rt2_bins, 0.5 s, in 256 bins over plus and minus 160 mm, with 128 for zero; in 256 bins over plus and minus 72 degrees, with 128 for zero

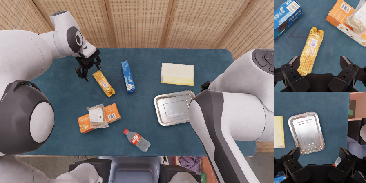R 329 -245 315, 0 -2 -100, -100 -2 0, 85. L 521 259 149, -29 -20 -93, -86 49 16, 85. Camera 163 -7 873, 36 3 -93, 8 -100 0

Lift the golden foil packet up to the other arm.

0 128 128 128 128 128 128 0 144 131 118 119 123 109 1
